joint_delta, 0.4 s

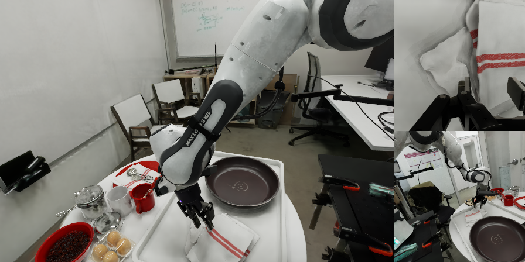R joints 5 56 -1 -93 10 127 -75, 563 71 77, -35 11 -93, -89 28 37, 50. Camera 426 452 627, 30 -84 -45, -95 -30 -7

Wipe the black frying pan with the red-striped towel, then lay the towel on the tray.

R501530502516502530502500
